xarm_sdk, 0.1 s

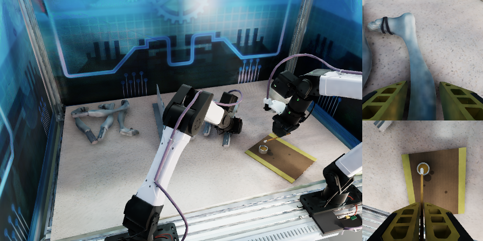R 219 -215 126, 22 9 -97, 38 -92 0, 3. L 423 -130 20, 52 -52 -67, -61 -78 13, 41. Camera -428 303 751, 77 -20 -60, -24 -97 1
right.set_servo_cartesian([219.0, -215.1, 126.0, 180.0, -13.5, 22.6])
right.set_gripper_position(25)
left.set_servo_cartesian([423.2, -130.4, 20.3, 169.0, -46.6, -30.1])
left.set_gripper_position(357)

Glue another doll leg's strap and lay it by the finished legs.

right.set_servo_cartesian([218.9, -215.2, 126.0, 180.0, -13.5, 22.6])
right.set_gripper_position(0)
left.set_servo_cartesian([429.1, -130.7, 74.6, 167.0, -51.2, -28.3])
left.set_gripper_position(352)
